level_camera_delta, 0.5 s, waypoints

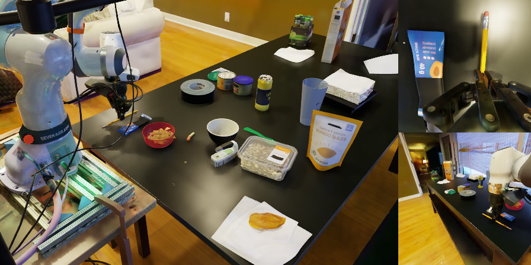R -313 699 1132, -2 100 -1, -77 -1 64, 6. Camera 716, 0 57 82, 100 0 0

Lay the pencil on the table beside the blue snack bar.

R504498504501502498494
